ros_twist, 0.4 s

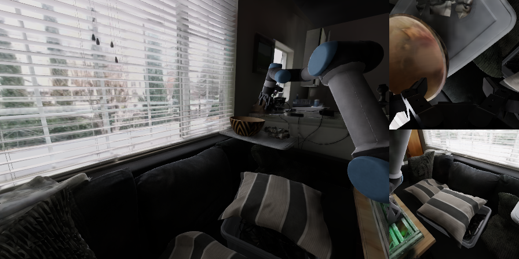R 648 -517 631, 27 -17 -95, -71 63 -32, 85. Camera 237 704 726, 66 -72 -21, -74 -67 -2

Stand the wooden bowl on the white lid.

finished: true
